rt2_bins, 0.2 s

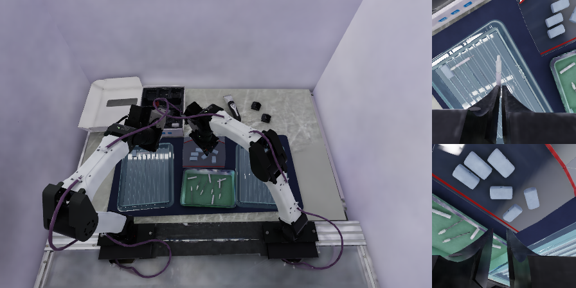R 321 7 80, 13 12 -98, 65 -76 -1, 18. L 304 205 164, 52 -23 -82, -45 -89 -3, 4. Camera -177 2 965, 52 -3 -86, -2 -100 3

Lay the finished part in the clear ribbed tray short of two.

0 132 133 122 128 128 128 200 127 134 128 129 140 146 255
